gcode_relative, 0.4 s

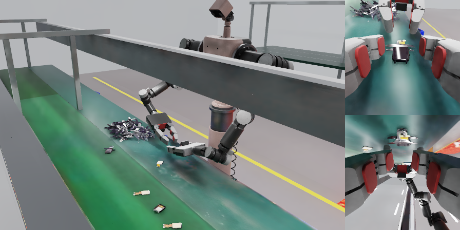R 316 -79 54, 1 95 -32, -100 2 1, 45. L 314 -30 35, -4 -94 -35, -100 4 1, 76. Base. Camera 1091 1455 855, -43 -84 -34, -89 45 0

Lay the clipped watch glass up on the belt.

T1 G91 G1 X0.2 Y-0.3 Z0.0 A0.0 B0.0 C0.0 S45.2
T2 G91 G1 X3.4 Y25.9 Z16.0 A-0.8 B0.5 C2.9 S75.4
